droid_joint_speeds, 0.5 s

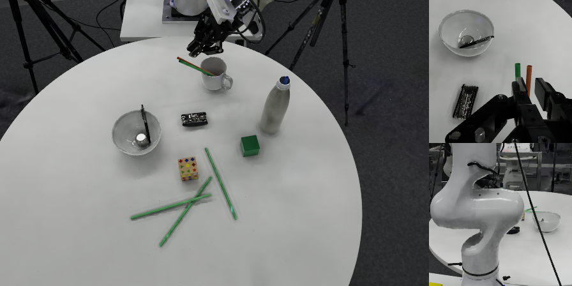R joints 15 1 10 -136 -53 113 -55, 474 31 227, 18 -73 -66, -94 -33 12, 19. Camera 1081 95 828, -45 0 -89, 1 100 -1

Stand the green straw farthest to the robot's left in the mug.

[0.00, -0.24, 0.03, 0.00, 0.12, -0.14, -0.20, 0.75]
